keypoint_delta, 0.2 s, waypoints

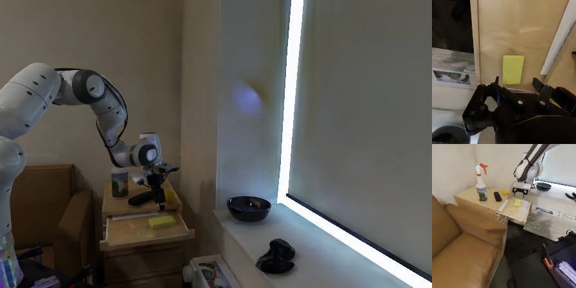R -246 504 1286, 13 99 6, -42 0 91, 90. Camera 554, 0 16 99, 100 -3 0

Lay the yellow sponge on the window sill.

R503526502503501497497501504
